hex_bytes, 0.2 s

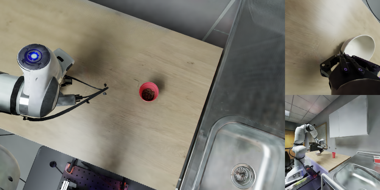R -335 805 142, -25 97 -3, -96 -25 -10, 6. Camera 869, 0 99 13, 100 0 0

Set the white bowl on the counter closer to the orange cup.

80580F7C2800800800FEE
